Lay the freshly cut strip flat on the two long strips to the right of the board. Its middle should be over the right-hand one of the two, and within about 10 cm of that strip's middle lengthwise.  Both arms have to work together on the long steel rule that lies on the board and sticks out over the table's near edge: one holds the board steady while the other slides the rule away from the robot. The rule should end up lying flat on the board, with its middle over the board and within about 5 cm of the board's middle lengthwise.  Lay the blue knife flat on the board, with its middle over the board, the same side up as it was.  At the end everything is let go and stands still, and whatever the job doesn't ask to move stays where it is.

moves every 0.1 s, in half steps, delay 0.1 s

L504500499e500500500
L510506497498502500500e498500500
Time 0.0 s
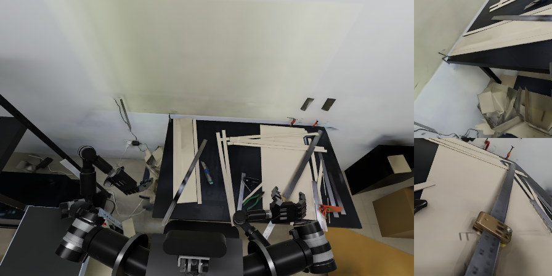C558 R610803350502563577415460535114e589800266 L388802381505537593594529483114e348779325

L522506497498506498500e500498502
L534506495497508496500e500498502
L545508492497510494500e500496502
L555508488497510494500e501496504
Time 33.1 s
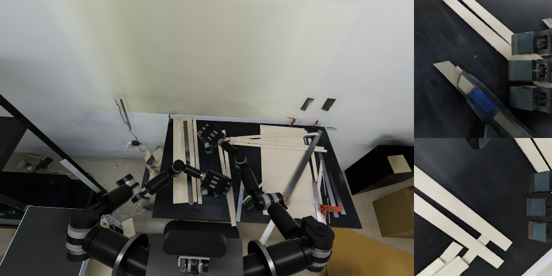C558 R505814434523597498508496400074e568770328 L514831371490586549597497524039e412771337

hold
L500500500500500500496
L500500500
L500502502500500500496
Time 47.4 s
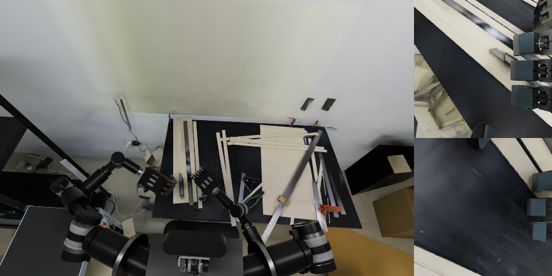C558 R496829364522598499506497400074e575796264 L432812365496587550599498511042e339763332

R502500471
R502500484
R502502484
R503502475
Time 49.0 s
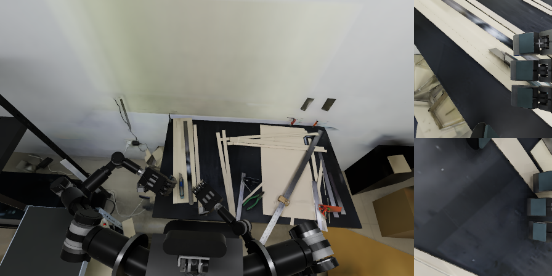C558 R498829343522598498506497400074e580793245 L432812365496587550599498511042e339763332

R502502471
R502500471
R502500471
R502500484
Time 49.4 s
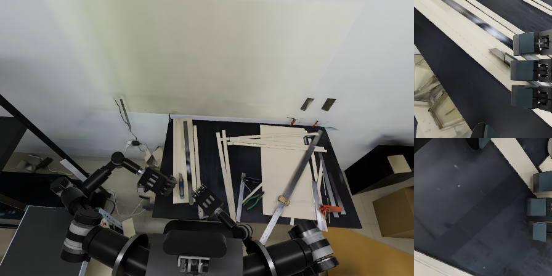C558 R498829336522598498507497400074e581791240 L432812365496587550599498511042e339763332

R502500484
R503500475
R502502471
R502502471
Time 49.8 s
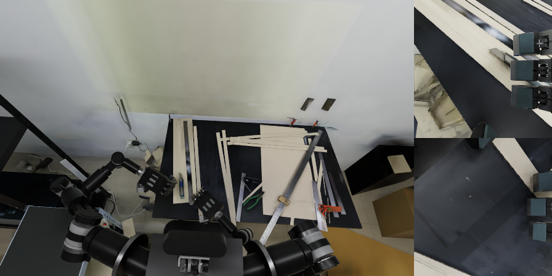C558 R498829331522598498507497400074e583790235 L432812365496587550599498511042e339763332

R502500471
R502500471
R502500471
R504502471
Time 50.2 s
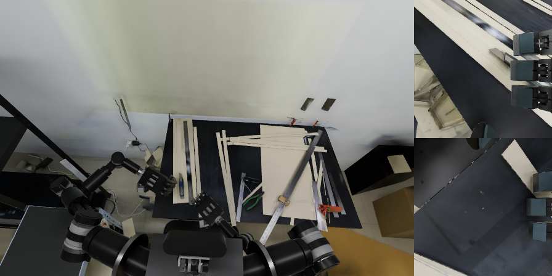C558 R498829325522598498507497400074e585788231 L432812365496587550599498511042e339763332

R502502484
R502500484
R503500475
R502502471
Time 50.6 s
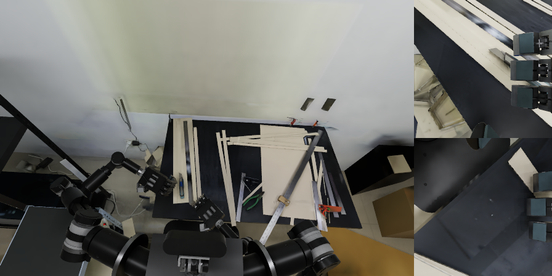C558 R499829321522598498507497400074e587787228 L432812365496587550599498511042e339763332

R502500471
R503498479
R502494488
R499484496
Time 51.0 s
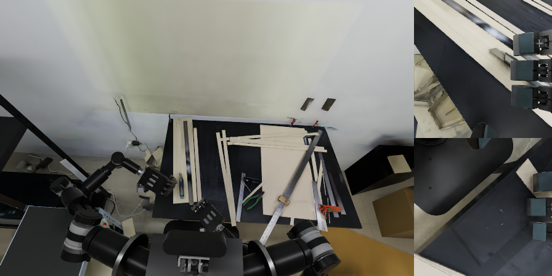C558 R499828316522598498507496400074e589785225 L432812365496587550599498511042e339763332

R500476498
R500474498
R500474500
R498480498500492498496
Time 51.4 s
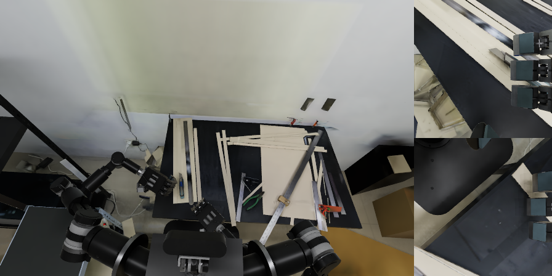C558 R499824315522597498507496400074e588783223 L432812365496587550599498511042e339763332

R498484498502484498500
R496490499504474497500
R493498497506466497500
R493498497508464499496e562554584
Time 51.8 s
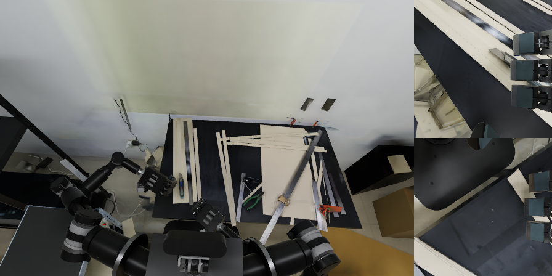C558 R499822314524597502522497402069e591786228 L432812365496587550599498511042e339763332

R497502496508464497500
R498500498508466497500
R496500499508464497500
R496500499508464497496
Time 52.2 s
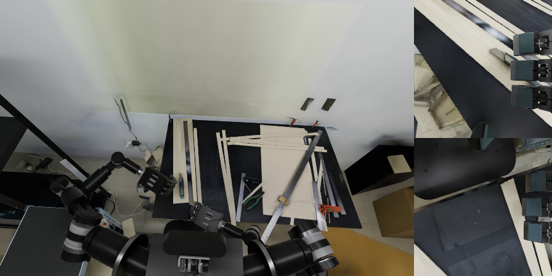C558 R497821313523596514547501412064e602796246 L432812365496587550599498511042e339763332

R494496501508464499500
R494496499506464499500
R494498499506466497500
R494498501508466497496
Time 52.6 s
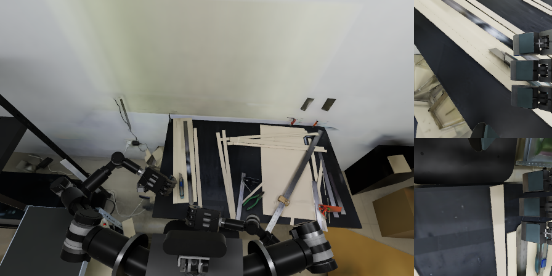C558 R495820312519595525569505428060e609799267 L432812365496587550599498511042e339763332

R494500499508464497500
R493502497506464499500
R493502495506466499500
R493502497506466497495
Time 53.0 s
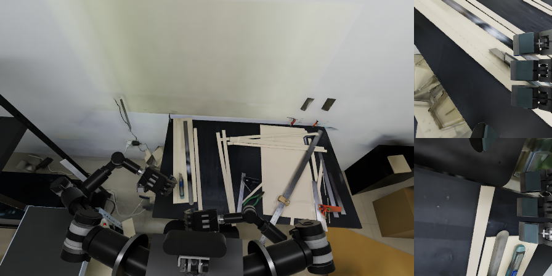C558 R494821312512593535586508449055e609799282 L432812365496587550599498511042e339763332

R493502497506464497500
R493502495506464497500
R493502495506464497500
R493502497506464499500
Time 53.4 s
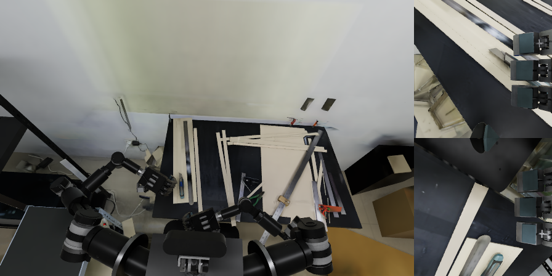C558 R493822311505591542596507474049e605798294 L432812365496587550599498511042e339763332

R493502495506466499500
R495500497504482497500
R498500498502488498495
R498504498502484500495
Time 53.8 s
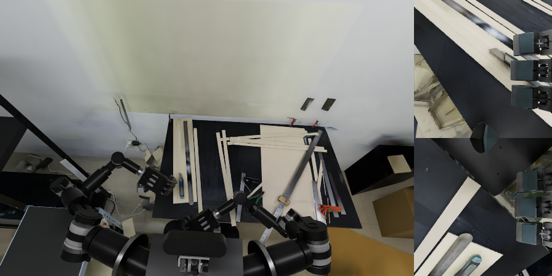C558 R492823310497589545600506495043e599795303 L432812365496587550599498511042e339763332

R498506498504484499500
R498502498502490500500
R498502498
R500504500
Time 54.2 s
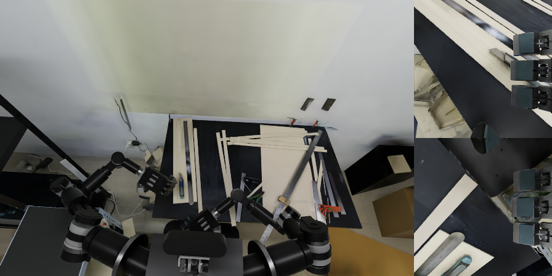C558 R491824310493588546600506503043e596794305 L432812365496587550599498511042e339763332

R500506500
R500506500500498500500
R500506500
R500506498
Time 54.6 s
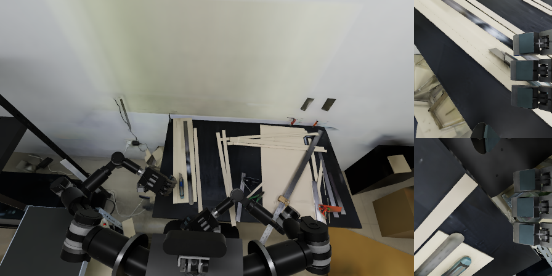C558 R491825310493588546600506504043e596794305 L432812365496587550599498511042e339763332

R500506498
R500504500
hold
R500504500
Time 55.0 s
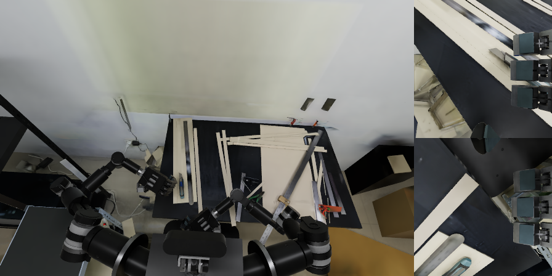C558 R491826311493588547600506504043e596794305 L432812365496587550599498511042e339763332

R500504500
hold
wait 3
R501500506500504500500
R500500512498508500500
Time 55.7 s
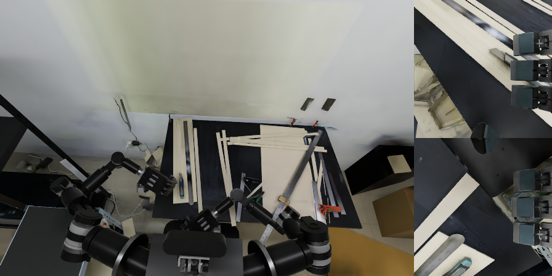C558 R491826311493588547600506504043e596794305 L432812365496587550599498511042e339763332

R501498520498516500500
R504498526496522501500
R504500528496522501500
R502500516498512500500
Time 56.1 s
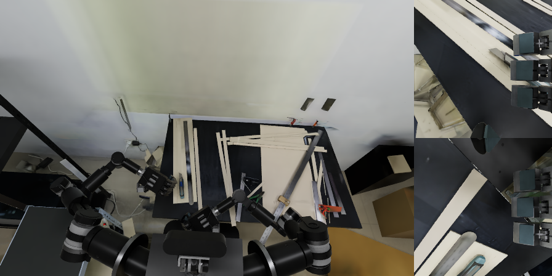C558 R491826315498589545599506492043e598795303 L432812365496587550599498511042e339763332

R500500516498512502506
R501498524496520503506
R504498526496522501500
R502500516498512500500
